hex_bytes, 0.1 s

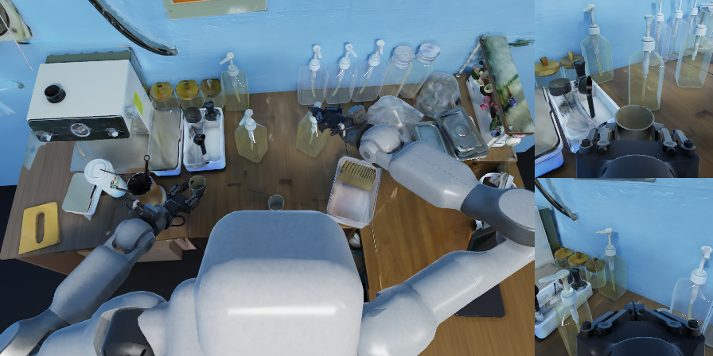R 112 976 666, -52 50 69, 80 0 60, 0. L -247 1108 468, 44 47 76, 87 -1 -50, 46. Camera 1276, -2 91 40, 100 2 0

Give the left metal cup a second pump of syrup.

7CE88C7A27C97F8825FFF74F7807138D98247AFFFF
